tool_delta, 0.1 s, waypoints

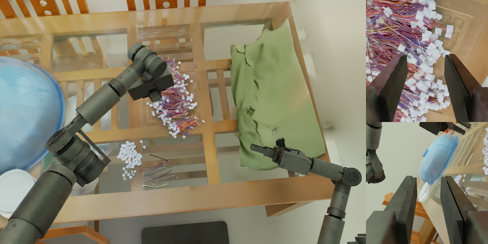R 219 996 313, -95 -1 31, 15 87 47, 16. L -106 1083 535, 10 100 3, -93 10 -35, 26. Camera 1207, -1 93 37, 100 1 0

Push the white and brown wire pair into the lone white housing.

R500500500500499500500 L497527482488499501504
